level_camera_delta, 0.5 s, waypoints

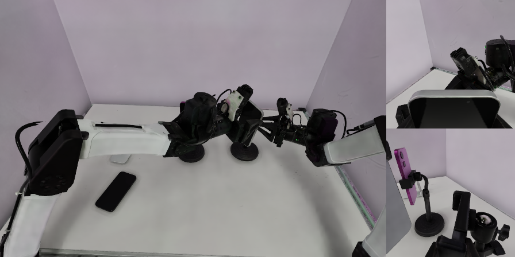R 225 456 561, -87 5 49, 50 0 87, 26. L 168 373 498, 86 8 50, 49 11 -87, 71. Camera 645, 1 65 76, 100 -1 0

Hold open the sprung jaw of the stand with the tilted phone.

R512497494501500500522 L481524489487495513459
